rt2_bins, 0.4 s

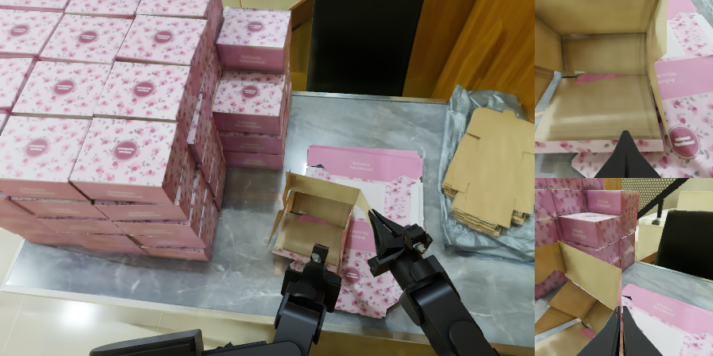R 408 -119 194, 85 52 -9, 53 -85 1, 2. L 346 -33 75, 80 -17 -58, -21 -98 1, 0. Camera 132 -3 834, 46 12 -88, 14 -99 -6

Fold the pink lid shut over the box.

0 128 128 128 128 128 128 255 121 128 128 128 129 125 255
